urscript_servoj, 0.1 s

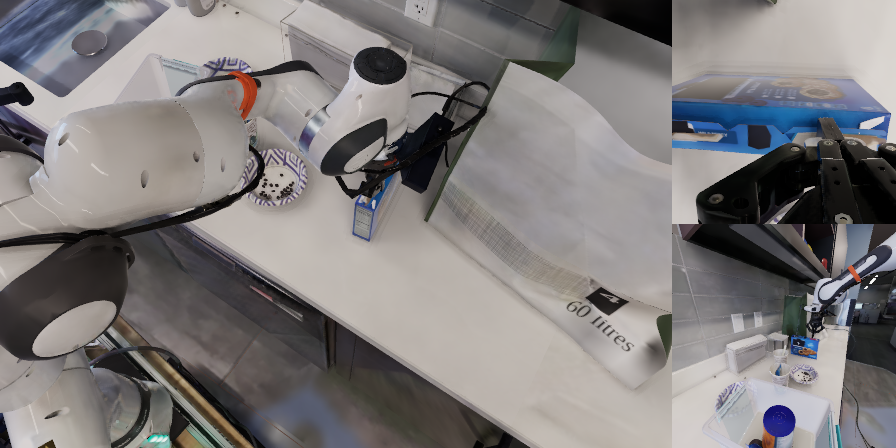R joints -19 9 10 -116 -1 132 -115, 601 -102 160, 11 -1 -99, -96 -26 -11, 0. Camera 167 -360 974, 35 29 -89, 65 -76 0
servoj([-0.3400, 0.1618, 0.1728, -2.0281, -0.0100, 2.3018, -2.0098])
rq_move(255)

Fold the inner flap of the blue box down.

servoj([-0.3264, 0.1822, 0.1712, -1.9995, -0.0463, 2.2645, -1.9660])
rq_move(254)
